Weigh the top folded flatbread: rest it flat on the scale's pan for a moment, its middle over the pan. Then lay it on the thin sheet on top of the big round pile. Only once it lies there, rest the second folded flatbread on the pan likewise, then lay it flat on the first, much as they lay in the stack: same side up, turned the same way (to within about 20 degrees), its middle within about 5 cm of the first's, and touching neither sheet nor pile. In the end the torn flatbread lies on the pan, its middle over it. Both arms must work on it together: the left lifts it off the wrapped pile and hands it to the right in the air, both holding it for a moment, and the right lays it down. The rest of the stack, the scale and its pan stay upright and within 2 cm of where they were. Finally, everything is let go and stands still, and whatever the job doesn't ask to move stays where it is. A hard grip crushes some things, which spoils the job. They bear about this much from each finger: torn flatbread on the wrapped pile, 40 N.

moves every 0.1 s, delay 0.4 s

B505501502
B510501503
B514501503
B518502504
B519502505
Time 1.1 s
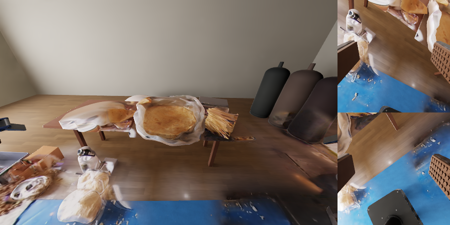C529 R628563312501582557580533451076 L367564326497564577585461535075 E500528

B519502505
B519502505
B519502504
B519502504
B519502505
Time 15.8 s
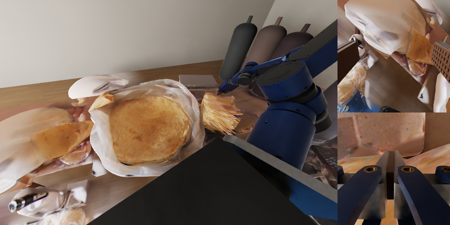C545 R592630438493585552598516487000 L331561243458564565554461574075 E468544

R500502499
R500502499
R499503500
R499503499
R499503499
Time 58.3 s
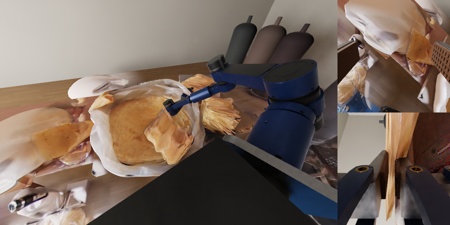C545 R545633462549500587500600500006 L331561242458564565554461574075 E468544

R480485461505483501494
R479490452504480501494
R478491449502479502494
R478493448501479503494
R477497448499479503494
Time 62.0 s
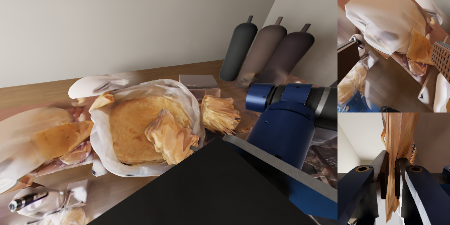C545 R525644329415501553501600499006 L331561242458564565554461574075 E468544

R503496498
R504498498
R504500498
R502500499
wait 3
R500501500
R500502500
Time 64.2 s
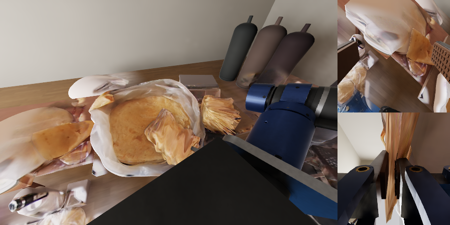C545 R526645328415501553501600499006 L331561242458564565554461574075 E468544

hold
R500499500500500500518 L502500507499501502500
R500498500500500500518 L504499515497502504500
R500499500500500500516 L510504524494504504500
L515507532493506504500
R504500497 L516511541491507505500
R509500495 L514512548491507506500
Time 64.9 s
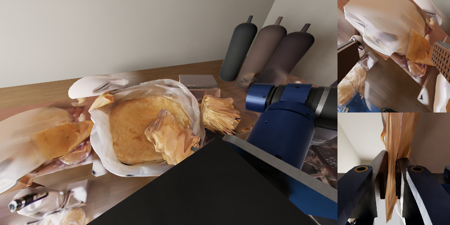C545 R526645328415501553500600499013 L331560245458563565556462574075 E468544

R515500491 L514516550491507506500
R518500488 L514517552492508506500
R521496486 L513519553492508506500
R522490486 L513520552493507505500
R516470490499500500522 L514520553494507505500
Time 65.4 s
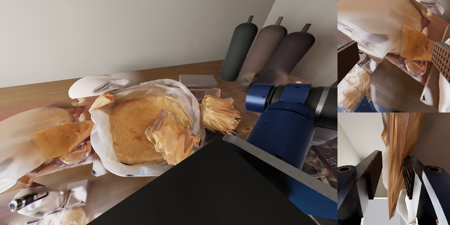C545 R529645326415501553500600499022 L339564269459567562568477570075 E468544

R510452494498500501522 L513519553495507505500
R507463497498500501515 L513519553495507505500
R505480498 L513519553496506505500
R502492499 L514519554496506505500
L513519554496506506500
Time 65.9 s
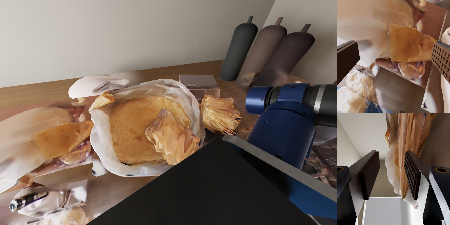C545 R538633320415500553499600498041 L345572298460569560578490562075 E468544

L512517546497505505500
L512516539497504504500
L509512529498503503500
L508510521499502502500
L504505510
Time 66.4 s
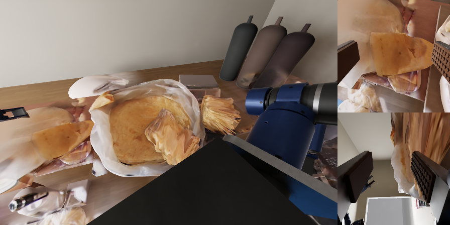C545 R539628320415501553499600497043 L351581326460569560584502554075 E468544

L502502502
hold
hold
L499508503502500494460
L498517505504501488460
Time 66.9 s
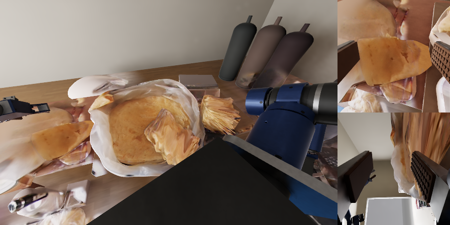C545 R539628320415501553499600497043 L354585335459569560585506552075 E468544

L494524504506500482467
L493527504508499478487
L494527501509499477500
L495527498509499477500
L498528495508498478500
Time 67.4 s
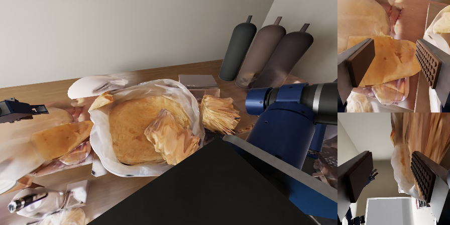C545 R539628320415501553499600497043 L354591338471570565585488551032 E468544

L500529494508498478500
L501530494509497478500
L499531494509495478500
L499531493510493479500
L497532493510490480500
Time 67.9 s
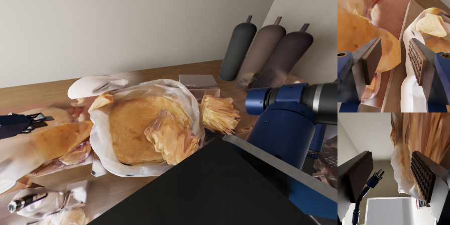C545 R539628320415501553499600497043 L355604338501563578570445544032 E468544

L505533491511489482500
L512534489511488482500
L517536485509486481500
L523531486510486483500
L522532488508484484500
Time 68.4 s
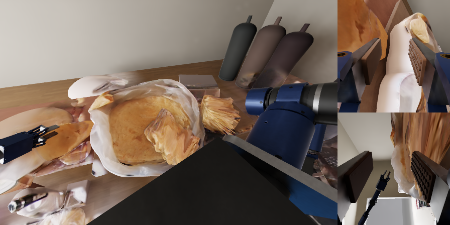C545 R539628320415501553499600497043 L355616336510544589542417537032 E468544

L518532491507483484500
L514533497507482485500
L511535503506481486500
L512533507505483488500
L513529509504486490500
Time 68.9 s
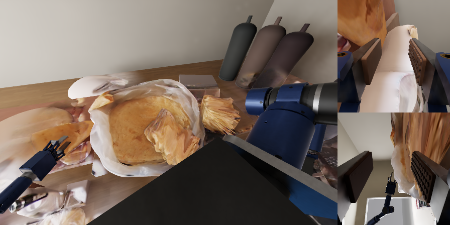C545 R539628320415501553499600497043 L363630331494524597504403524032 E468544

L512521507502489493500
L510515505502492495500
L506507503501496498500
L504502501
hold
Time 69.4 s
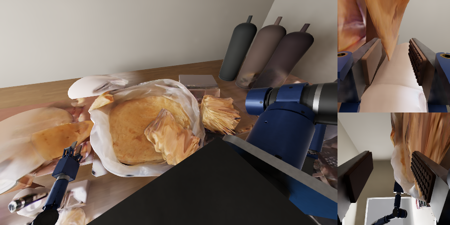C545 R539628320415501553499600497043 L367646334468518593478403511032 E468544

hold
hold
L497502508
L494503515
L491503521
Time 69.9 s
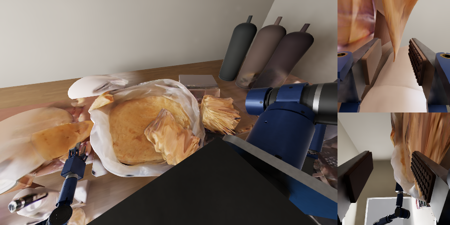C545 R539628320415501553499600497043 L369649335463518591475404509032 E468544

L490504524
L491503522
L493502518
L495502515
L496502512
L497501509
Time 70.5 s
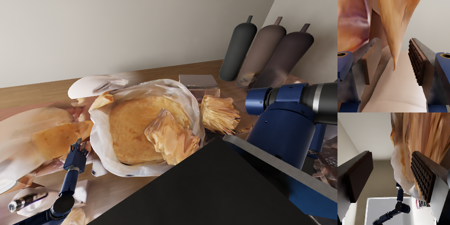C545 R539628320415501553499600497043 L364651344463518591475404509032 E468544

L497500507
L499500503501500500495
L500500501501500500495
L500500500500500500489
L500500500500500500489
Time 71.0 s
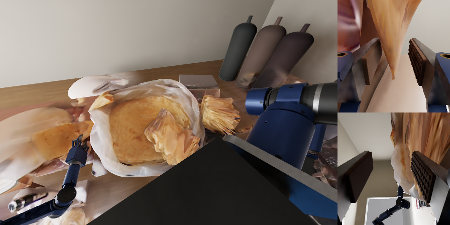C545 R539628320415501553499600497043 L362652350463518591475404509032 E468544

L500500500500500500489
L500500500500500500490
L500500500500500500493
L500500500500500500495
hold
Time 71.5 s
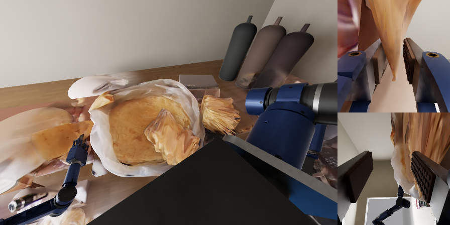C545 R539628320415501553499600497043 L362652351463517591475404508016 E468544

hold
L500500500500500500505
hold
hold
hold
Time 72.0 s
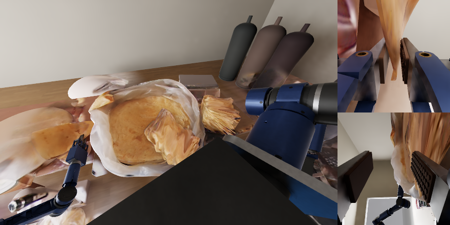C545 R539628320415501553499600497043 L362651351463517591475403508012 E468544

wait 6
R489496509 L500490499502500501500
R478492517499499499500 L501480498505500502500
R467486526 L501470498507500503500
R460483532499499498500 L501463497509500503505
R457482535 L505461498509502503505
R457481535499499499500 L508462500509503503500
R457481534499498499500 L520463506509509503505
R457481534500498498500 L532465511508514502500
R456480534 L542471516506519502500
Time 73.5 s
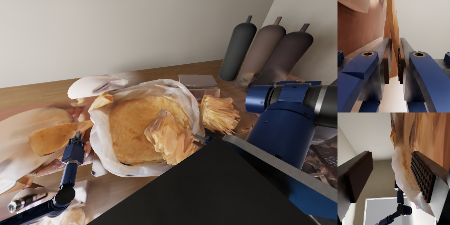C545 R521621334414504552502600494043 L363636349464503593480402496006 E468544

R456479534499499499500 L550476521505523501500
R456479534 L551479522504524501500
R455479535500499499500 L553481522504524502500
R455479534500498499500 L553481522504524502500
R455477534500498500500 L553481523504524501500
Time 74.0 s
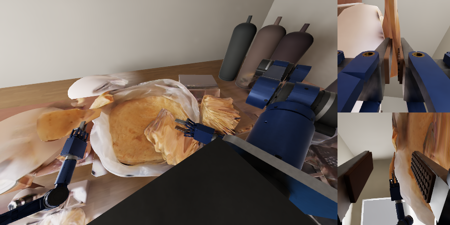C545 R498613351414509550506599492043 L383619356492489599479403488006 E468544

R461479530 L553481523504524501500
R466481526500499500500 L555481523504524502500
R475487519 L548483520504521502500
R482489514 L542485517504518501500
R490495507 L531490512503513501500
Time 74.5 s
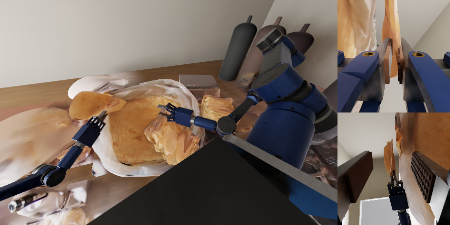C545 R476604369413512548508599490043 L411610368537483591474404493006 E468544

R497498502 L524492509502509501500
R500500500 L512496505501505501500
L504498501
hold
hold
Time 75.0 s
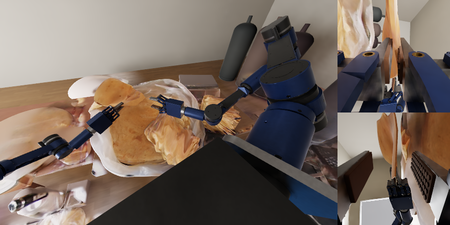C545 R469601375413512547509599490043 L430604376563480575474403496006 E468544

hold
R493502504499500499495
R486504507498500499495
R479504510499500500489
R476505511499500499489
R479504509499500500491
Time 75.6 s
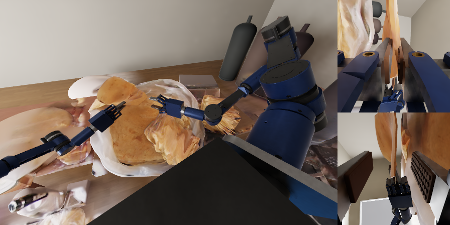C545 R468601376413514547509599489043 L432604376564480574475403496006 E468544

R482502508
R485502507
R487501506
R491501504
R494501503
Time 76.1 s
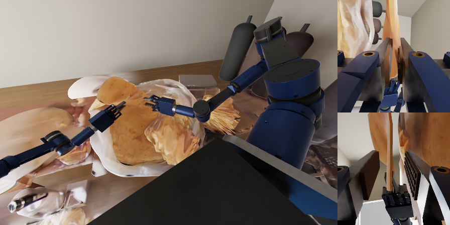C545 R457604381413515547510599488028 L432604376564480574475403496006 E468544

R497500501500500500495
R499500500500500500495
R499500500500500500489
R500500500500500500489
R500500500500500500489
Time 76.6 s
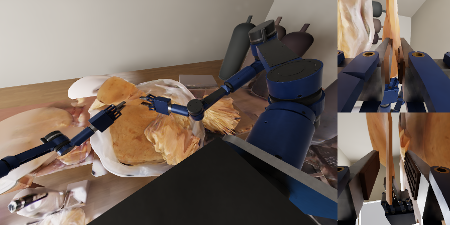C545 R453604383413515547510599487027 L432604376564480574475403496006 E468544

R500500500500500500492
R500500500500500500494
hold
hold
hold
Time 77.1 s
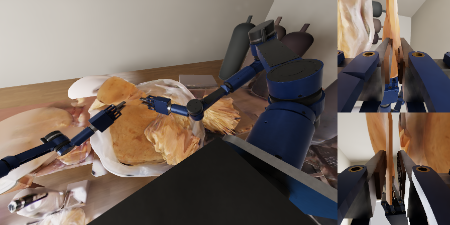C545 R453604383413515547510599487009 L432604376564480574475403496006 E468544

hold
hold
R500500500500500500496
hold
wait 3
R500500500500500499505
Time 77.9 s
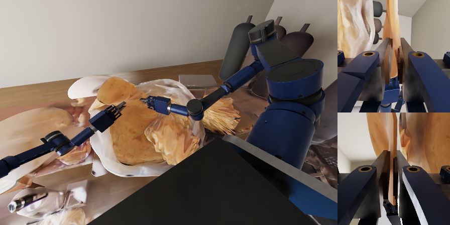C545 R453604383413514547509599487003 L432604376564480574475403496005 E468544

hold
hold
hold
hold
hold
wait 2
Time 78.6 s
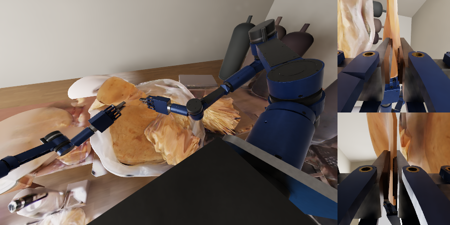C545 R453604383413515547510599487003 L432604376564480574475403496005 E468544

hold
hold
L500500500500500500529
L500500500500500500529
L500500501499500499521
L500500500499500499505
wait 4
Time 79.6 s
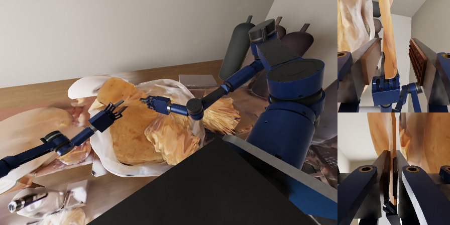C545 R453604383413515547510599488003 L432604376564480574475403496033 E468544

hold
L494502492500500500513
L487504485500500500513
L477508477500500500509
L473509471
R502499504 L471510469
R504497509 L472509469
R524499525498503501500 L475508473
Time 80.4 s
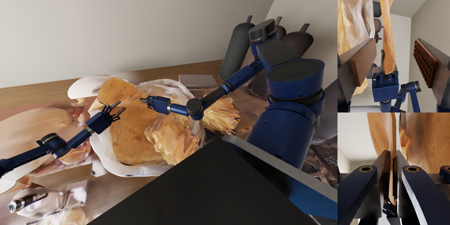C545 R453604383413515547510599488003 L427605370564480574474404496044 E468544

R542502538496506502500 L478507477
R551504542496507502500 L484506483
R552503540497507501500 L488505488
R553504540497507500500 L494502494
R553504540496506501500 L498500498
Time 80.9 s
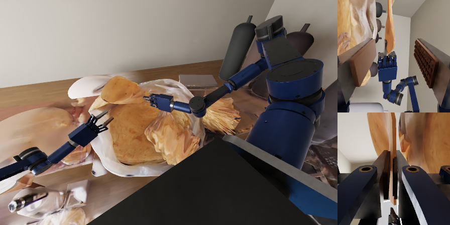C545 R461604392415515550508598483003 L413609355564480574474403496044 E468544

R552505540496506501500
R552505541496507500500
R552503540496507500500
R552502540497506500500
R552502540496506500500
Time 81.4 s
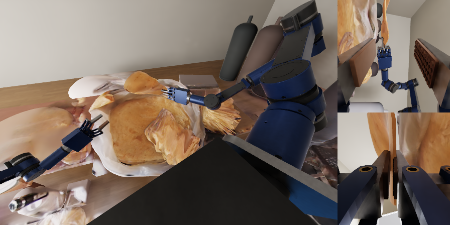C545 R488606413420517558502597474003 L411610352564480574474403496044 E468544

R552502539496507500500
R553499538496507499500
R553498537496506499500
R553497538496507499500
R552498537496507499500
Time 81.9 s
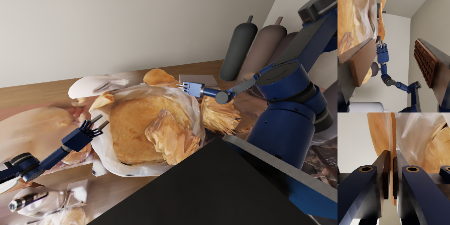C545 R515607434428521566496594466003 L411610352564480574474403496044 E468544

R552498538496507499500
R552501539496507499500
R550504539495507500500
R550507538495507500500
R549510538495506500500
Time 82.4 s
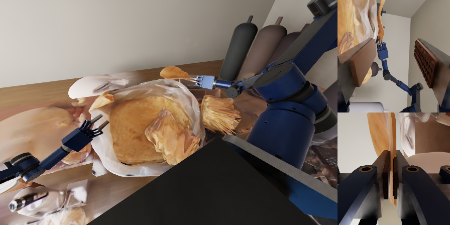C545 R543606454436528572492590458003 L411610352564480574474403496044 E468544

R549513537494506500500
R541518529495506499500
R533523523497505499500
R517524512498502500500
R506523503
